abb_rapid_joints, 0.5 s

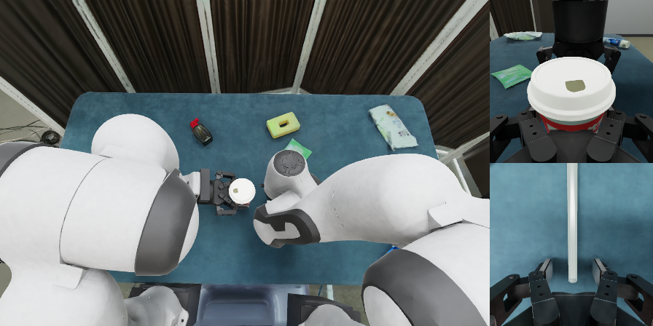R joints 12 14 12 -153 -13 166 73, 364 -66 21, 0 0 -100, -99 -14 0, 50. L joints -35 24 31 -153 -103 100 125, 361 32 69, 14 -93 -34, -99 -15 0, 66. Camera 136 12 877, 38 3 -92, 10 -99 1
T_ROB_R: MoveAbsJ [12.0,13.8,11.9,-153.4,-12.6,166.2,73.2], vmax, fine, tool0;
T_ROB_R: g_MoveTo 50.1;
T_ROB_L: MoveAbsJ [-35.3,23.6,30.7,-152.7,-103.3,100.3,125.3], vmax, fine, tool0;
T_ROB_L: g_MoveTo 65.8;

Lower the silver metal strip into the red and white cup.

T_ROB_R: MoveAbsJ [12.0,13.8,11.9,-153.3,-12.8,166.2,73.1], vmax, fine, tool0;
T_ROB_R: g_MoveTo 0.0;
T_ROB_L: g_MoveTo 66.0;
